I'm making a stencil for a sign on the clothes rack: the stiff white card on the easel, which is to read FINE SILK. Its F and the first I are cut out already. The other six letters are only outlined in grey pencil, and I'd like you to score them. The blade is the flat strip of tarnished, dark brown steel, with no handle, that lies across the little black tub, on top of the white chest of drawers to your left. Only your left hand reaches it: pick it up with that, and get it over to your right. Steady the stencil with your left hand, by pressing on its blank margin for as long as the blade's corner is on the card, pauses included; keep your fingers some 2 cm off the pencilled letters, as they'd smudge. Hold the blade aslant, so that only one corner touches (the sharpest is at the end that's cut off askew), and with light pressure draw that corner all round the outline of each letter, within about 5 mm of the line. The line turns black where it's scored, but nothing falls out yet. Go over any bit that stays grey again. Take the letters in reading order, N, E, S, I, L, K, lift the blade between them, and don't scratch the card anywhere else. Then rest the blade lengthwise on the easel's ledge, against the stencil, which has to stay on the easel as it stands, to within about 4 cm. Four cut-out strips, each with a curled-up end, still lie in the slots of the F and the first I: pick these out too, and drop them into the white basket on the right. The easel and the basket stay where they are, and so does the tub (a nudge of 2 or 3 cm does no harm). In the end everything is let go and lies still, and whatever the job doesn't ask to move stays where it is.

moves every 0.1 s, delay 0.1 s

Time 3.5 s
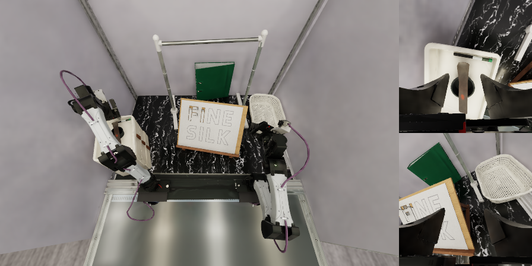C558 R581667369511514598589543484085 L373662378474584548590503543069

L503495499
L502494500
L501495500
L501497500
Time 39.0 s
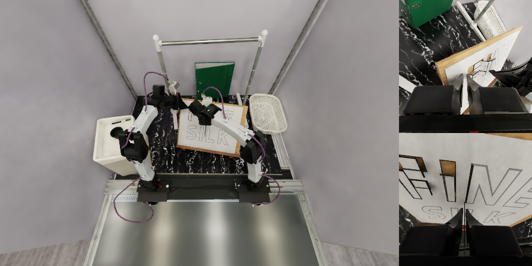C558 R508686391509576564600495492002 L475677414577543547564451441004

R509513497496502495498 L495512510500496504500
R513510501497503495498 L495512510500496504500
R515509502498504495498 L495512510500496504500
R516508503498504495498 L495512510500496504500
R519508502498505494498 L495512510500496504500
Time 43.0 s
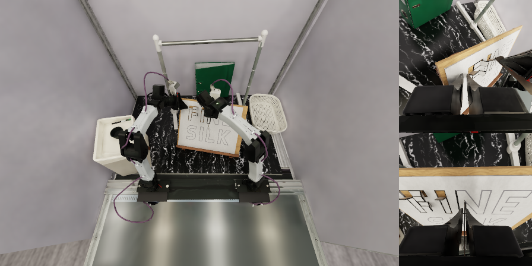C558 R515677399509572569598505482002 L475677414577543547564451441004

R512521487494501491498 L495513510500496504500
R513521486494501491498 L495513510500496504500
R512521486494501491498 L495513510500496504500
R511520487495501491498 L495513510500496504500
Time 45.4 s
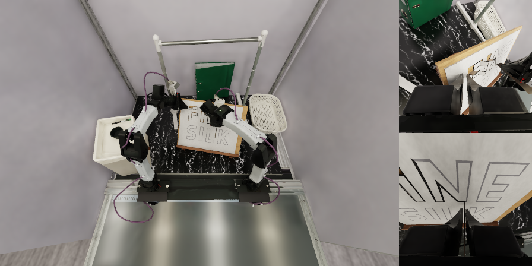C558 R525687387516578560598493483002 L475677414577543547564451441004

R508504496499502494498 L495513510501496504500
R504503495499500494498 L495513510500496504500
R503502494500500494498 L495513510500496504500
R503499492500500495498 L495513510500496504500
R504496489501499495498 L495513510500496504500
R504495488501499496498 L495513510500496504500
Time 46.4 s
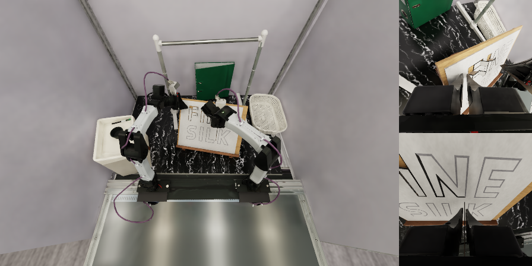C558 R525684385513577562599496484002 L475677414577543547564451441004

R504493503 L495513510500496504500
R503494503 L495513510500496504500
R502497502 L495513510500496504500
R501498502 L495513510500496504500
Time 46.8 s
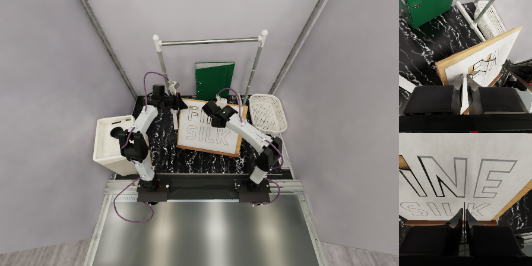C558 R526682385513577563599496484002 L475677414577543547564451441004

R501498502 L495513510500496504500
R501498502 L495513510501496504500
R501498502 L495513510500496504500
R501498502 L495513510500496504500
R501498502 L495513510500496504500
L495513510500496504500
R502502501 L495513510500496504500
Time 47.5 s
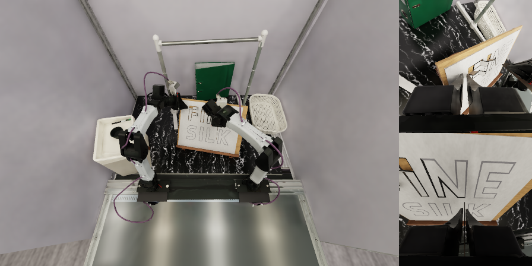C558 R525681385512576564599498484002 L475677414577543547564451441004

R502503500 L495513510500496504500
R502503500 L495513510501496504500
R502503500 L495513510500496504500
R501503500 L495513510500496504500
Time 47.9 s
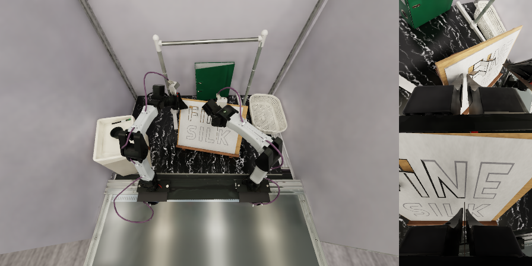C558 R526681385512576564599497484002 L475677415577543547564451441004

R500503500 L495513510500496504500
R500502500 L495513510500496504500
L495513510500496504500
L495513510501496504500
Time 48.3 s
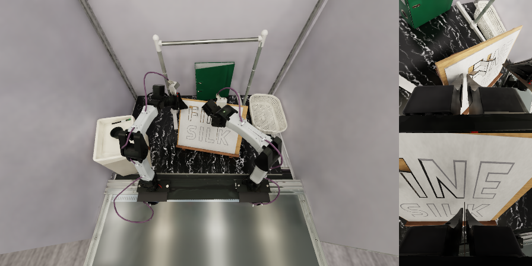C558 R526682385514576563599496484002 L475677415577543547564451441004

L495513510501496504500
R497497502501500501498 L495513510500496504500
R495495504502501502498 L495513510500496504500
R493493506503501502498 L495513510500496504500
R492493507503501502498 L495513510501496504500
R492493507503501502498 L495513510500496504500
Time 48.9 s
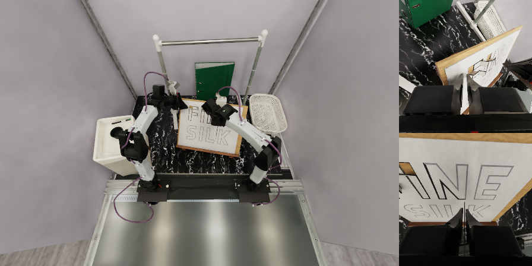C558 R525680387513575565599497484002 L475677415577543547564451441004

R491493506502501502498 L495513510500496504500
R491492505502501503498 L495513510500496504500
R492495503 L495513510500496504500
R492495503502501502498 L495513510500496504500
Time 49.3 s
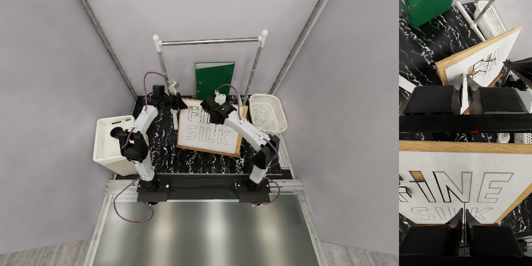C558 R523678389512574567599499483002 L475677415577543547564451441004

R491496503 L495513510500496504500
R490495505502501502498 L495513510500496504500
R488494505502501503498 L495513510501496504500
R488494504502501503498 L495513510500496504500
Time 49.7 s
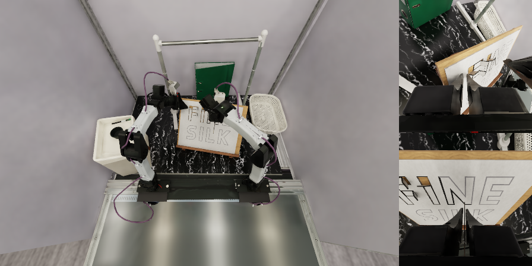C558 R522676391512573568598500482002 L475677415577543547564451441004

R488493504503500503498 L495513510500496504500
R488494504503500503498 L495513510500496504500
R489495504502501503498 L495513510501496504500
R488494507503501503498 L495513510500496504500
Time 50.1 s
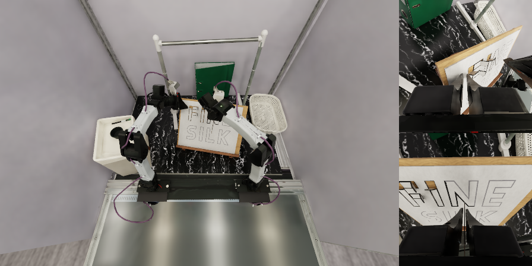C558 R520674393511571569598502481002 L475677415577543547564451441004

R488495508503502503498 L495513510500496504500
R490496508502502503498 L495513510500496504500
R491495508502502503498 L495513510500496504500
R491495508502502503498 L495513510500496504500
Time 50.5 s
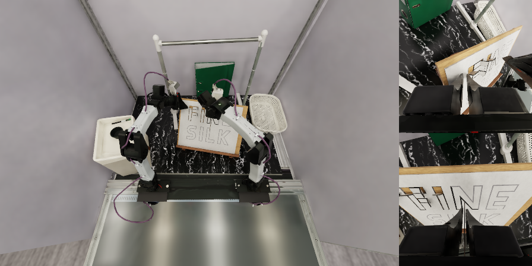C558 R517672396511570571598505480002 L475677415577543547564451441004

R493495508502502503498 L495513510500496504500
R493496508502502503498 L495513510500496504500
R493496509503502503498 L495512510501496504500
R493496510503503503498 L495513510501496504500
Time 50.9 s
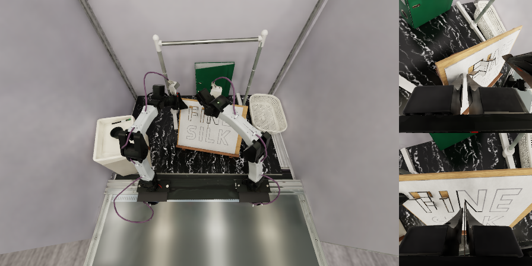C558 R515670399510568572598507479002 L475677415577543547564451441004

R493496511503503503498 L495513510500496504500
R492496511503503503498 L495513510500496504500
R493496510502503503498 L495513510500496504500
R493497509502502503498 L495513510500496504500
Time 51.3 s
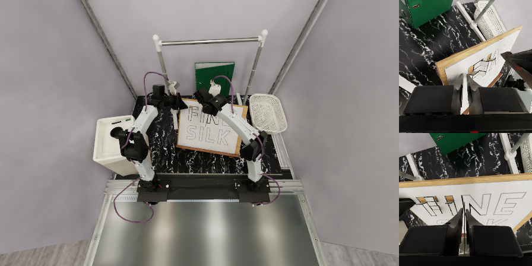C558 R513669402510566574597510478002 L475677415577543547564451441004

R494498505501500503498 L495513510501496504500
R494500500500497503498 L495513510501496504500
R496500500500496503498 L495513510500496504500
R498500500500496503498 L495513510500496504500
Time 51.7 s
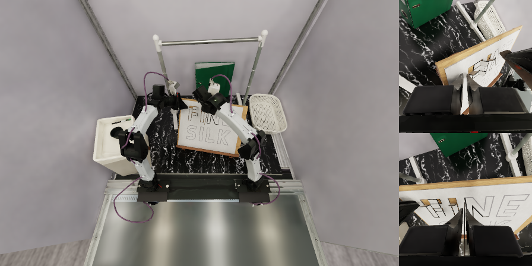C558 R511668404510566575597511478002 L475677415577543547564451441004

R498500500500496504498 L495513510500496504500
R498496500501496505498 L495513510501496504500
R497492499501495505498 L495513510500496504500
R497489498502494505498 L495513510500496504500
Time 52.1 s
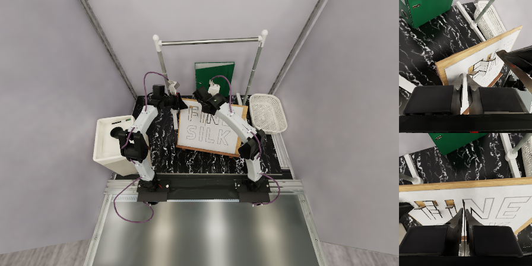C558 R512671405511567573597508478002 L475677415577543547564451441004

R496488497502495505498 L495513510500496504500
R495489496502495505498 L495513510500496504500
R494490496501496505498 L495513510501496504500
R494491496501496505498 L495513510500496504500
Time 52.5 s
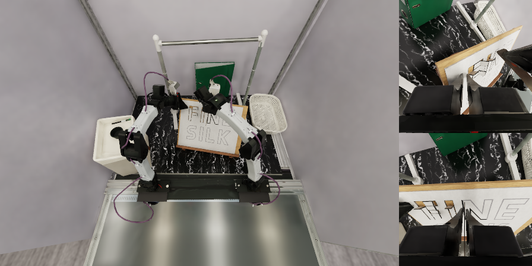C558 R513671405510567574598508479002 L475677415577543547564451441004

R495492500501498505498 L495513510500496504500
R496494504501499505498 L495513510500496504500
R497497507501501503498 L495513510500496504500
R497500509 L495513510500496504500
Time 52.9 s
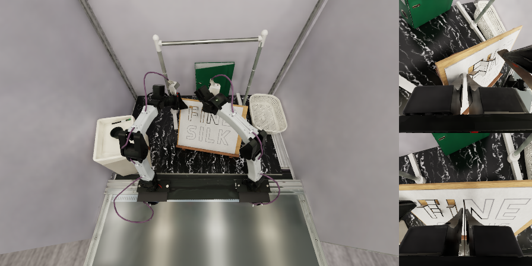C558 R513670405508567574598510481002 L475677415577543547564451441004

R496501509 L495513510500496504500
R496508509499502501498 L495513510501496504500
R496513509 L495513510500496504500
R497515510498502499498 L495513510500496504500
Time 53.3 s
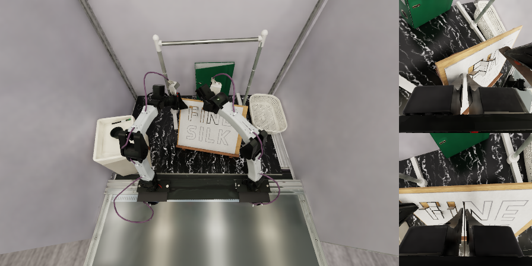C558 R513668406508566575597512480002 L475677415577543547564451441004

R499517510498502498498 L495513510500496504500
R501516506497502498498 L495513510500496504500
R504516503497502497498 L495513510500496504500
R507517501496502496498 L495513510500496504500
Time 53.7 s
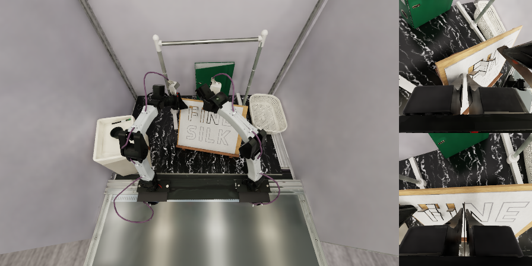C558 R513669407508566575597511479002 L475677415577543547564451441004

R508518500495503496498 L495513510501496504500
R512518499495503496498 L495513510500496504500
R516518498495504495498 L495513510500496504500
R520518497495504495498 L495513510500496504500
R522517497495505495498 L495512510501496504500
R523515498495505495498 L495512510500496504500
R520514500495505495498 L495513510500496504500
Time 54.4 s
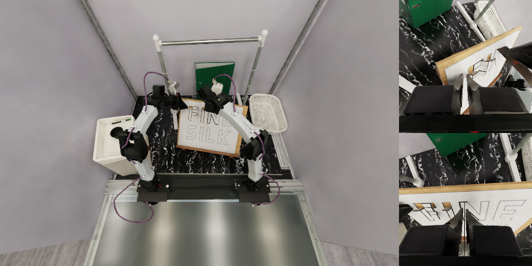C558 R516670406509567574597510478002 L475677415577543547564451441004

R514515499496504495498 L495513510500496504500
R509516497496502495498 L495513510500496504500
R505517495495501495498 L495513510500496504500
R503516495496501495498 L495513510501496504500
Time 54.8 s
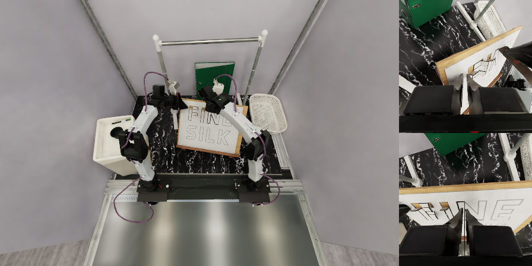C558 R517671405509568573597510478002 L475677415577543547564451441004

R504517494495501494498 L495513510500496504500
R506520491494501494498 L495513510500496504500
R509522489494501493498 L495513510500496504500
R510524487493501492498 L495513510500496504500
R510524487493501492498 L495513510500496504500
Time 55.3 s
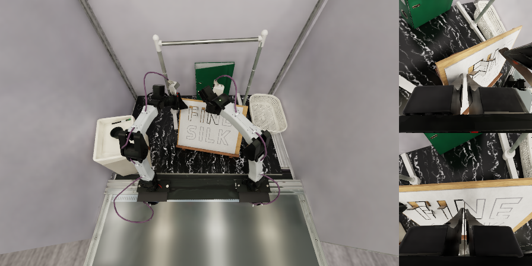C558 R518672404510569572597509478002 L475677415577543547564451441004

R509522488493501493498 L495513510501496504500
R510523487493501492498 L495513510501496504500
R510523487493501492498 L495513510500496504500
R510524486493501492498 L495513510500496504500
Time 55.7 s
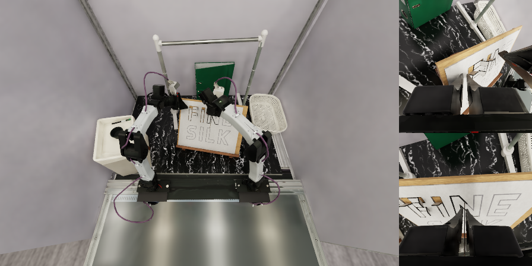C558 R519674401511570570597506478002 L475677415577543547564451441004

R510524486493501492498 L495513510500496504500
R511523486493501492498 L495513510500496504500
R511522486493501492498 L495513510500496504500
R511522486493501492498 L495513510501496504500
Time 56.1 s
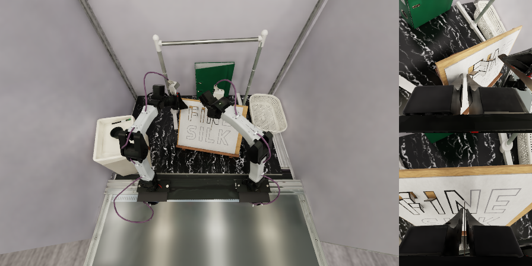C558 R520677398513572568598503479002 L475677415577543547564451441004

R511522486493501492498 L495513510500496504500
R512523485493501492498 L495513510500496504500
R512522485493501492498 L495513510500496504500
R510518491495501493498 L495513510501496504500
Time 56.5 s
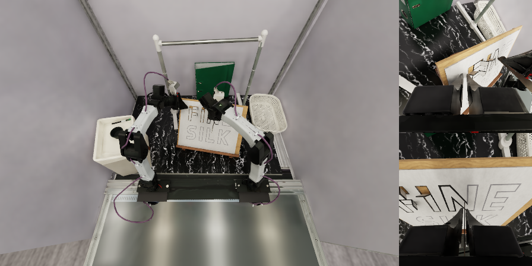C558 R522680395514574566598500480002 L475677415577543547564451441004

R507512498497502495498 L495513510500496504500
R506508504499503497498 L495513510500496504500
R506506507500503498498 L495513510500496504500
R504504510501503498498 L495513510500496504500
R503503511501504499498 L495512510501496504500
R504500514502504500498 L495513510501496504500
R504498517503505500498 L495513510500496504500
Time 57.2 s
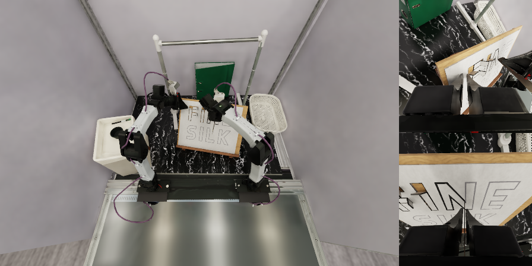C558 R522680395514574566598499480002 L475677415577543547564451441004

R504497517503505500498 L495512510500496504500
R503497518503504500498 L495513510501496504500
R503497517503504500498 L495513510500496504500
R504497517503505500498 L495513510500496504500
